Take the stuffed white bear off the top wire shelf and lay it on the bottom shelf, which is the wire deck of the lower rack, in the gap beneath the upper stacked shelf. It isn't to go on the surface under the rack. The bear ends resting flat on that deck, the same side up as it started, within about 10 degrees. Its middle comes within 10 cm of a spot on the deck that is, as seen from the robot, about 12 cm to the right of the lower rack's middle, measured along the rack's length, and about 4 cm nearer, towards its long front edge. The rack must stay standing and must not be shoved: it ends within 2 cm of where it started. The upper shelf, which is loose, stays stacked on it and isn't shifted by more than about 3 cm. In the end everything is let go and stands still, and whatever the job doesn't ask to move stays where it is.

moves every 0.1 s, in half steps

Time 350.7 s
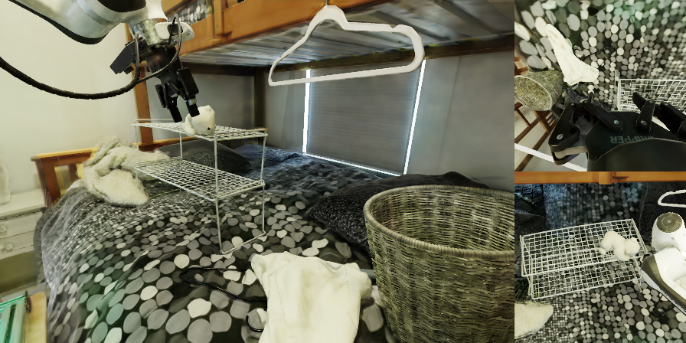C518 R462518415531595499434522572088e377445314

R502498511506488499500
R504496522512474497500
R504494535521458495500
R503494540525446496500
R500492537529440494500
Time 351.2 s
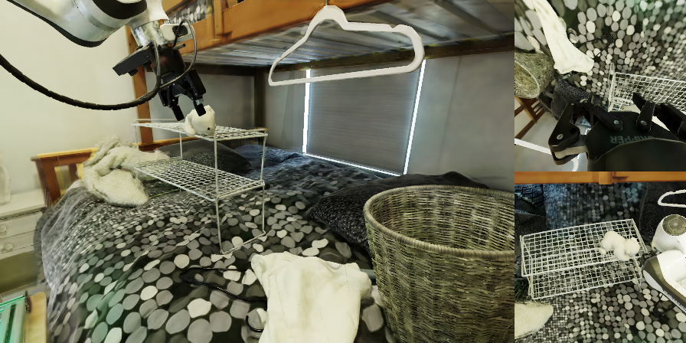C518 R464518422531594514421518559088e378445312

R499488536530438492500
R495488534530436492500
R494488535531436491500
R494488535531434491500
R496488536531436491500
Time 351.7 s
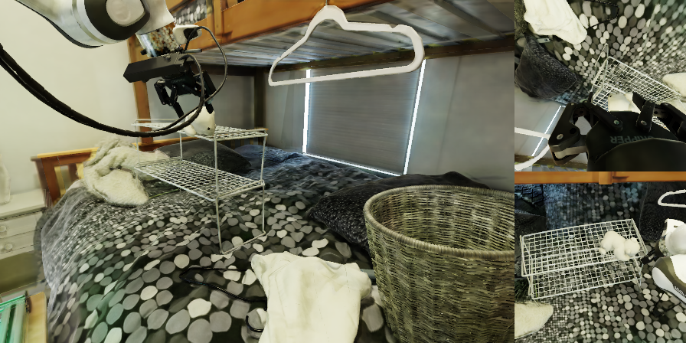C518 R465516430524587543405513527088e381445307

R496486539530436490500
R497486542530436490500
R498488543530438490500
R503492544529442491500
R505492541524450490500
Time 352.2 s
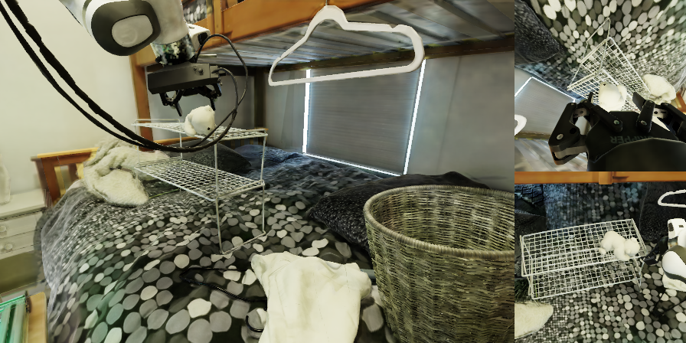C518 R464515437507577563402515492088e390445303

R508490540521456491500
R507486537518466493500
R505486534514472495500
R504488525508482496500
R501490518506488499500
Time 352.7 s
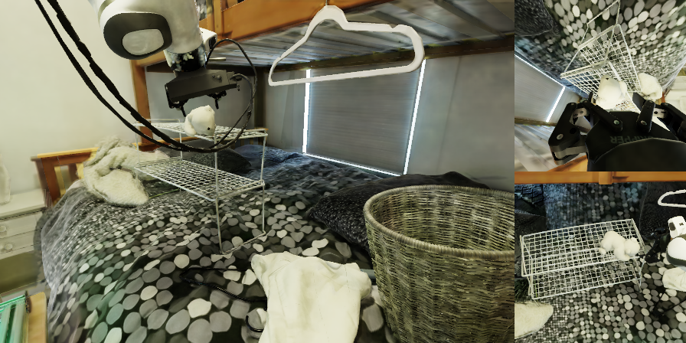C518 R465514441498571570405520477088e395445305

R501492513503492500500
R500492510503494500500
R500492507503494500500
R501492506
R501494506
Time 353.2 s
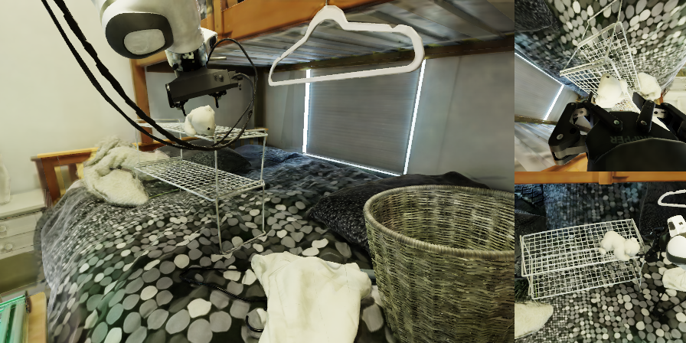C518 R465513442497570571406521475088e396445305

R502496504
hold
hold
hold
hold
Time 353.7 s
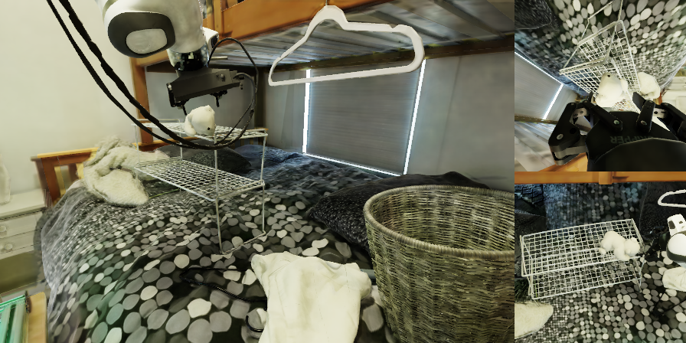C518 R465513443496570571406521474088e396445306

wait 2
R495510514
R490522527
R489536542
R495546551
R504546552
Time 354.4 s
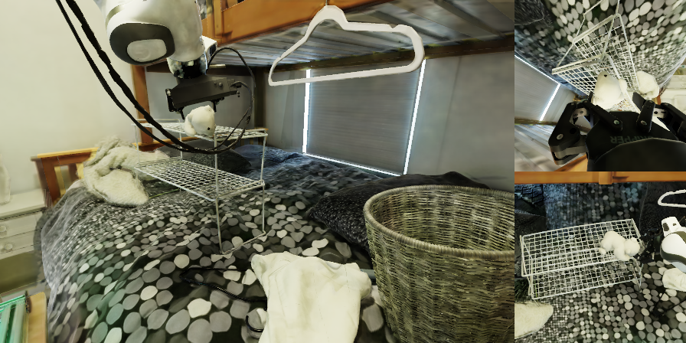C518 R461518448494570571406519472088e397445310

R510544547
R513534537
R513524529
R514512518
R513504509
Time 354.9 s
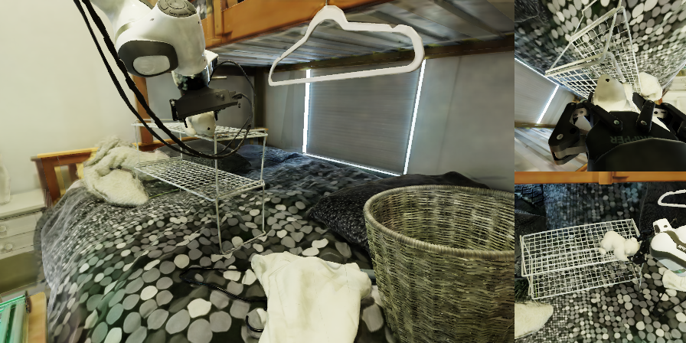C518 R461523453494571571406519472088e399445318

R512498504
R510498503
R509498501
R507500500
R504500501
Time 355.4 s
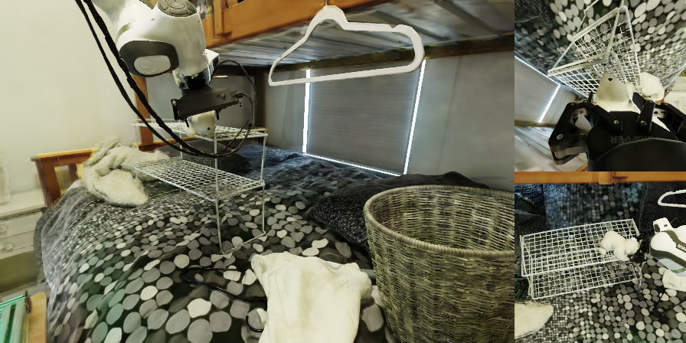C518 R463523454495570571406521473088e399445318

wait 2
R500504497
R500504497
R498502496
R498502496
R498502496
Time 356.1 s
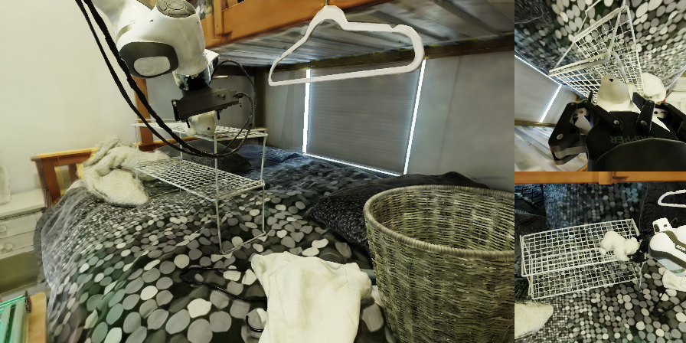C518 R463523454496570571406521474088e399445319

hold
hold
hold
hold
hold
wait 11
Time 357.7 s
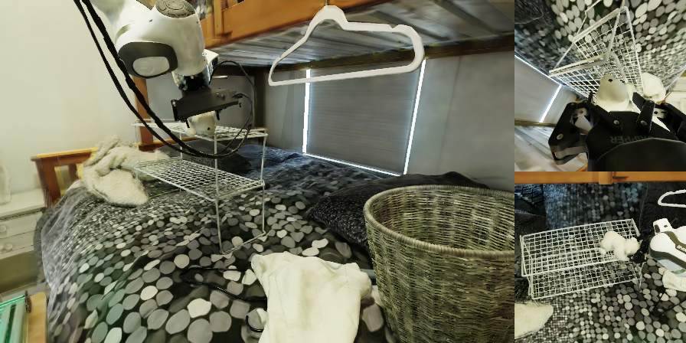C518 R463523454496570571406521474088e399445318

R500500500500498500460
R500500500500498500460
R500500500500500500460
R500500500499500502460
R500500500499500502460
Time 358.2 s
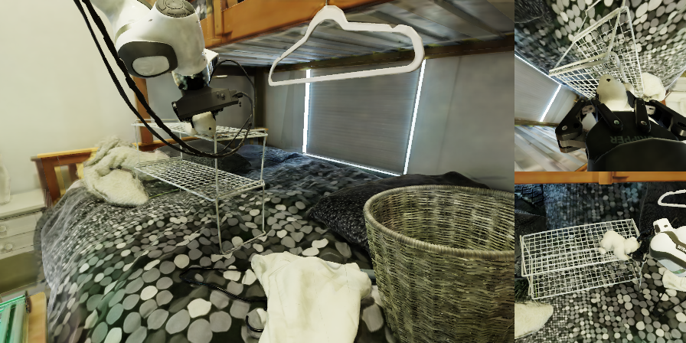C518 R463523454496570571406522474063e399445318

R499502502499500502460
R500486500499500502460
R498470499499500502460
R493460492
R488452486
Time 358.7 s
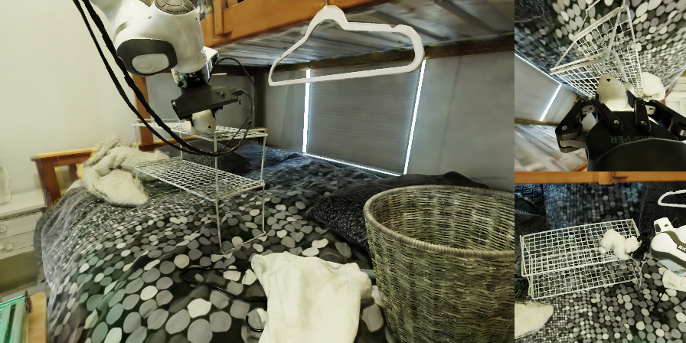C518 R463521453496570572406522474063e398445317

R485456484
R483466483
R487482483
R491494486
R493500490
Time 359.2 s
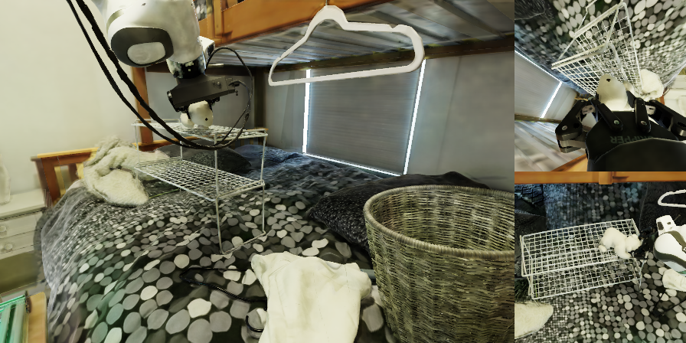C518 R461516452496569572406522474063e397445313

R496500492
R495498494
R496496495
R498496496
hold
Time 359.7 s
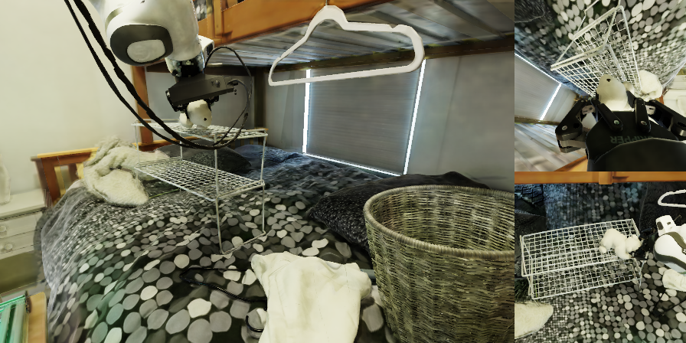C518 R460516451496570571406521474063e397445312

hold
hold
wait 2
R477500481498504499490
R452500460496508499490
R421496432494512498490
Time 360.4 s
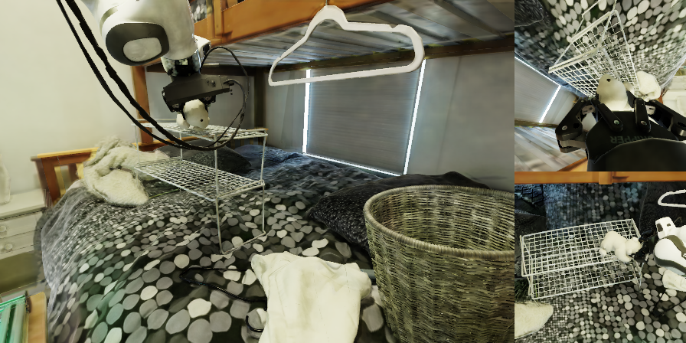C518 R457517448496572569405519474063e395445308

R400490413492516497490
R389494397494520495490
R385498389494524495490
R395532399496528495490
R406564409498530493490
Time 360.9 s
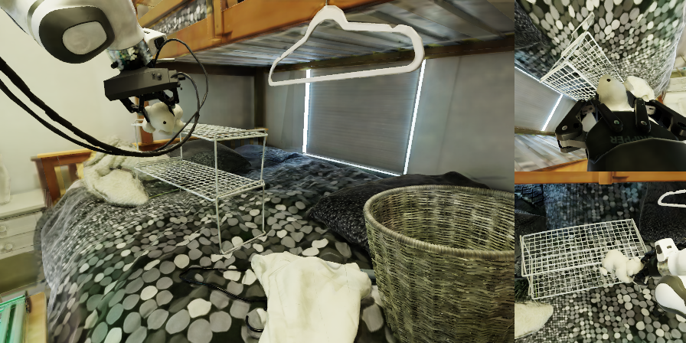C518 R436518433504578563403518484063e381448291

R435604440500532493490
R459628465502532494490
R481642489505530494490
R492646504504528495490
R504646525505528496490
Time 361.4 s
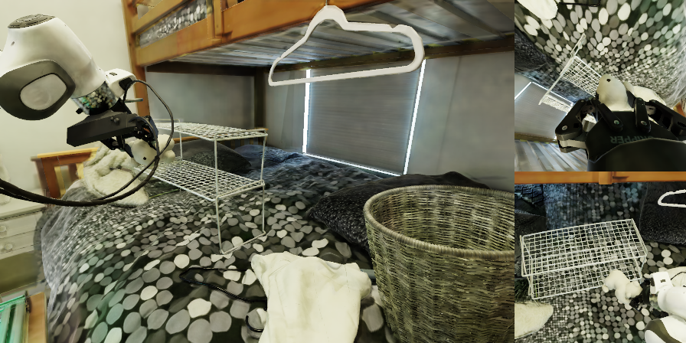C518 R427542425519577560403523501063e375449292

R508646543504526498490
R533626574506524499490
R557608598506522499490
R585574621506518499490
R602548639506514499490
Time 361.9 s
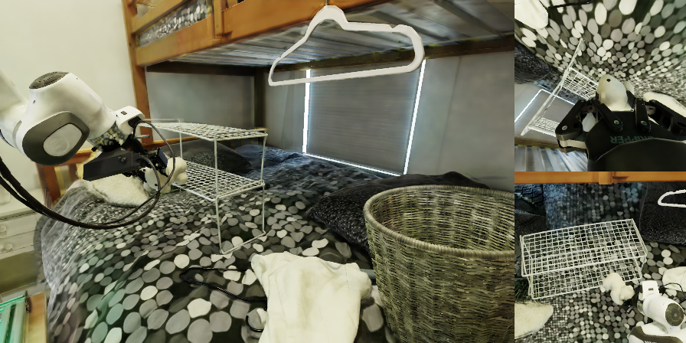C518 R432561435528576559404525514063e385445321

R612530646506510499490
R614520645507508498490
R602528629505506496490
R589540612505506496490
R567550581502504497490
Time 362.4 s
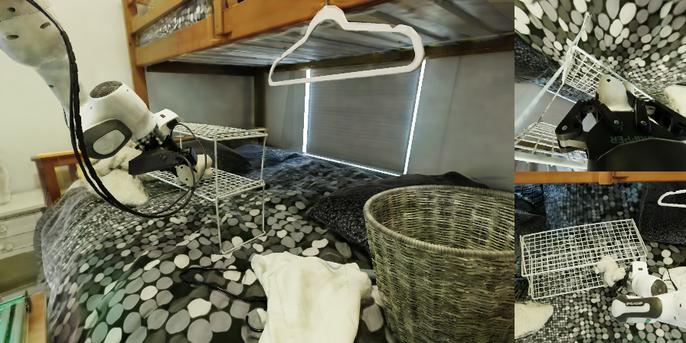C518 R448564455529574560404523518063e399450341

R549554558501504496490
R536546539501502496490
R530534527500502493490
R526520519500500493490
R519514514500500493490
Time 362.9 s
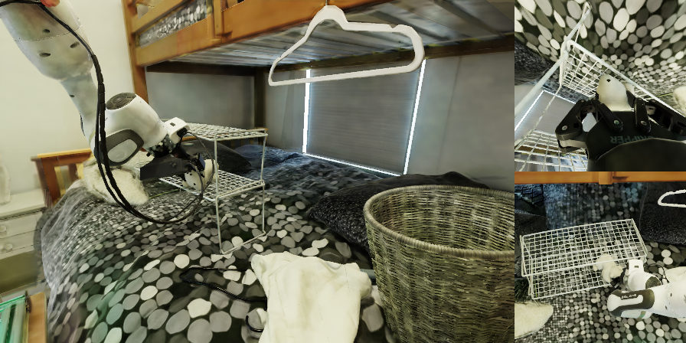C518 R451569460530574560405523520063e404454349

R517512510
R516512509
R516512509
R516512509
R514510508
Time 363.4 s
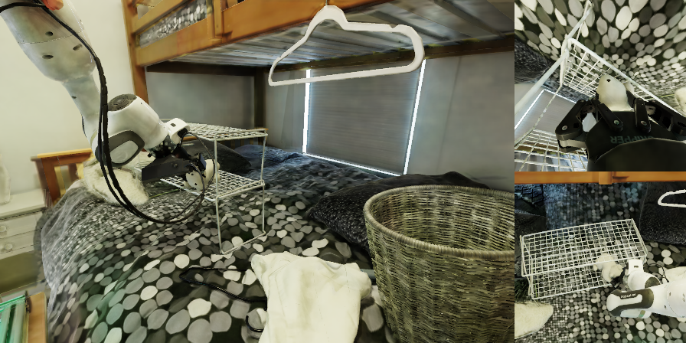C518 R452570461531573560405525519063e405455350

R511510505
R506508502
R501506498
R498504496
R496504495
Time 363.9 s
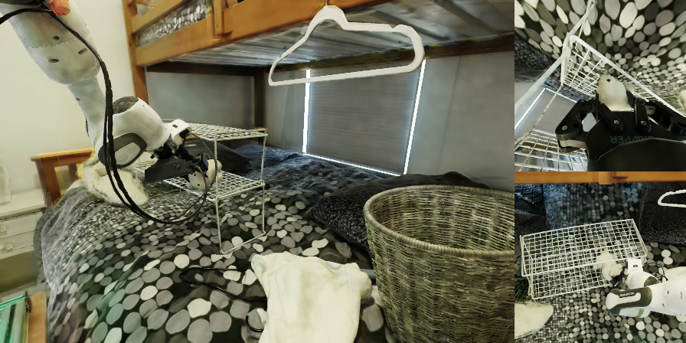C518 R454571462533573560405526519063e406456352

R496502495
R496502495
R496502495
R498502496
R498502496
R498502496
R497502498
R497502498
R497502498
R497502498
R497502498
R497502498
R497502498
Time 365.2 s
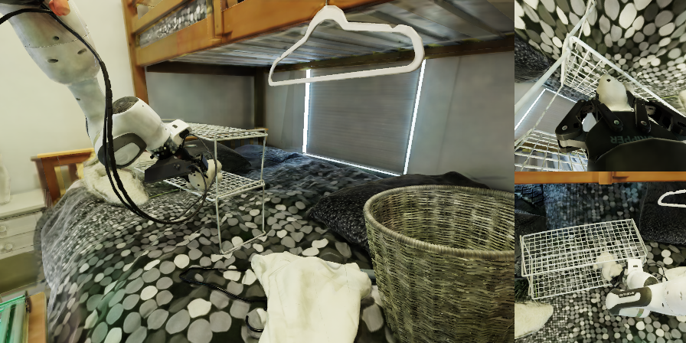C518 R454571462533573560405526520063e406456352

R497502498499500502526
R497500498499500502526
R497500498499500502526
R500494500500500500519
R497468488503500500510
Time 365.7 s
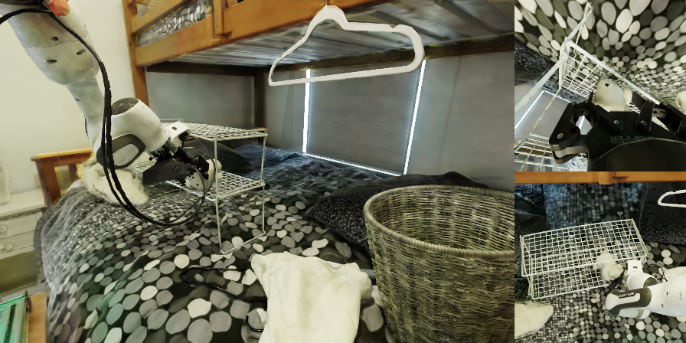C518 R452573461531574559405525519088e405455351

R490448476
R479428455
R467416436
R459416431
R456422428
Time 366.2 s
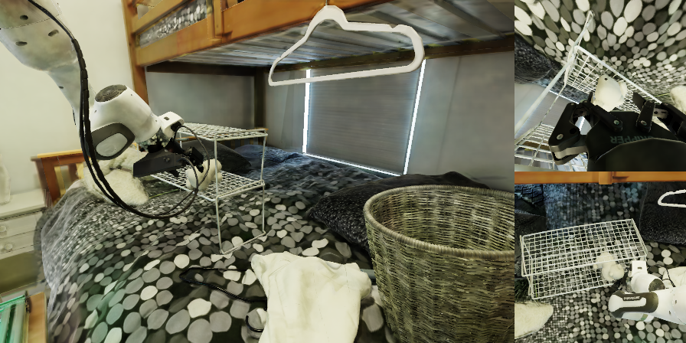C518 R449564454532574559405525520088e399450343

R463436439
R470448449
R482464467
R491476481
R498482489
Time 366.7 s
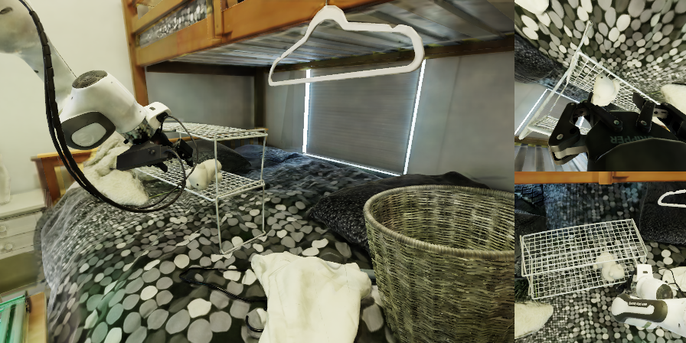C518 R444558447531574560405524520088e392447333

R504486495
R507488498
R507486498
R506486499
R503488500
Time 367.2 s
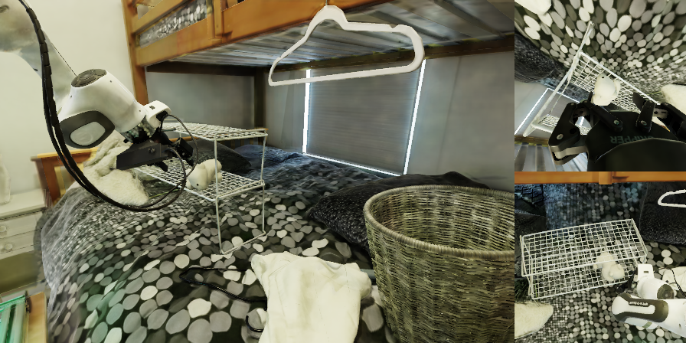C518 R445557446532574560405525519088e392447332

R500492500
hold
hold
hold
hold
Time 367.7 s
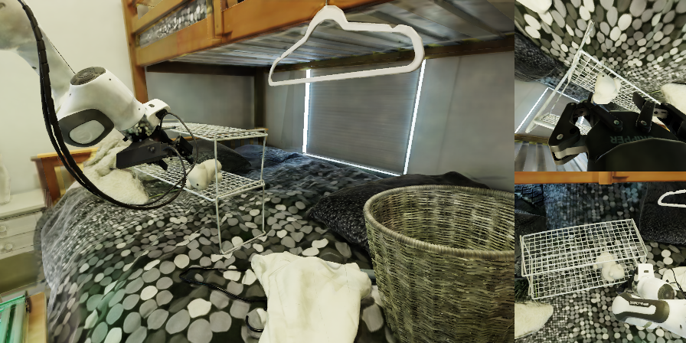C518 R444556446532573560405525519088e391446331

hold
hold
hold
hold
hold
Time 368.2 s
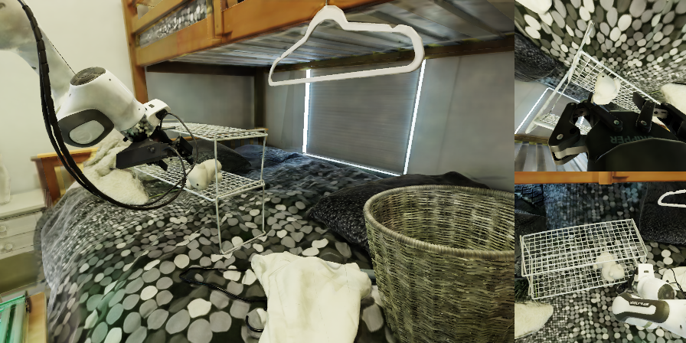C518 R444556446532574560405525519088e391446331

hold
hold
hold
hold
hold
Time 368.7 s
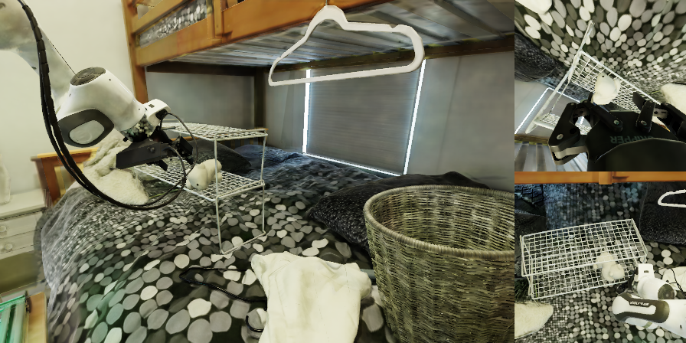C518 R444556446532574560405525519088e391446331

done
